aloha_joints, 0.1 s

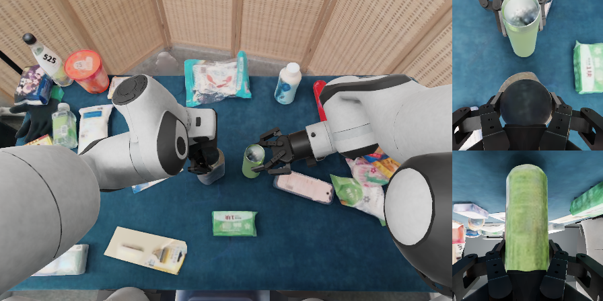R joints -3 22 -1 -133 66 103 -20, 424 -73 115, -20 91 -37, -98 -21 1, 51. L joints -19 -6 -2 -151 -36 147 51, 407 56 152, 1 -34 -94, -100 -5 0, 57. Camera 146 -6 839, 38 2 -92, 5 -100 0
[-0.324, -0.112, -0.038, -2.628, -0.627, 2.567, 0.895, 0.68, -0.056, 0.383, -0.015, -2.316, 1.150, 1.796, -0.343, 0.60]

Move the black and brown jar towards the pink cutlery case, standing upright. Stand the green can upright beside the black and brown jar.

[-0.326, -0.104, -0.038, -2.629, -0.635, 2.575, 0.905, 0.21, -0.054, 0.384, -0.015, -2.319, 1.151, 1.801, -0.345, 0.13]
